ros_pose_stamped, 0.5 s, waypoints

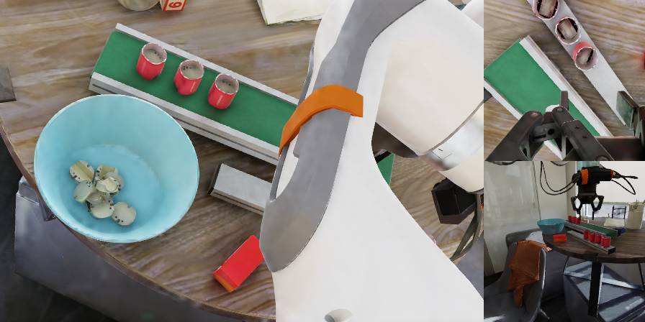R 573 -364 108, 3 2 -100, -47 88 1, 55. Camera 298 0 711, 40 -34 -85, -14 -94 31
pose: {position: {x: 0.5735, y: -0.3638, z: 0.1081}, orientation: {x: -0.244, y: 0.970, z: 0.007, w: 0.016}}
gripper: {position: 0.0548}

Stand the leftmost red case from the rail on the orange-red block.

pose: {position: {x: 0.5465, y: -0.3793, z: 0.0919}, orientation: {x: -0.254, y: 0.967, z: -0.001, w: -0.004}}
gripper: {position: 0.0543}
